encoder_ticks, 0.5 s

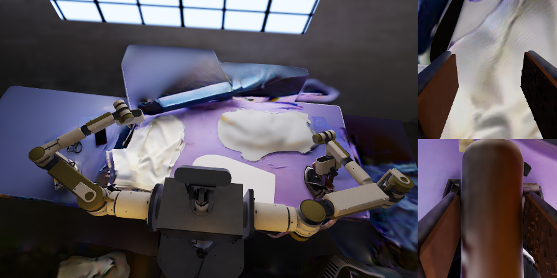R joints -18 20 -90 -99 -108 -6, 301 -684 111, -52 -24 -82, -43 90 1, 39. L joints -1 28 -112 -76 86 -68, 504 444 221, 25 9 -96, 31 -95 -1, 42. Camera -168 -22 1323, 49 2 -87, 8 -100 2
1847,2271,1028,924,815,1984,39,2037,2369,777,1179,3021,1273,42

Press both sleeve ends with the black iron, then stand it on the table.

1839,2271,1028,921,825,1989,0,2037,2369,777,1179,3021,1273,41
